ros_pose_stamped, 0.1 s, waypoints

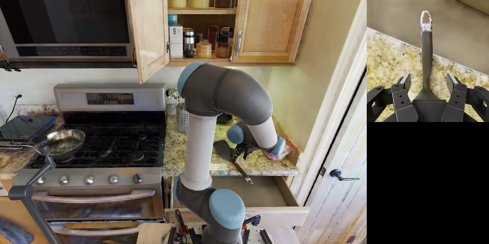R 408 -162 73, 9 4 -100, -38 93 0, 58. Camera -446 150 820, 86 -1 -52, -1 -100 0
pose: {position: {x: 0.4081, y: -0.1624, z: 0.0726}, orientation: {x: -0.191, y: 0.980, z: 0.009, w: 0.045}}
gripper: {position: 0.0579}

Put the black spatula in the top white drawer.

pose: {position: {x: 0.3980, y: -0.1673, z: 0.0326}, orientation: {x: -0.194, y: 0.980, z: 0.010, w: 0.049}}
gripper: {position: 0.0437}
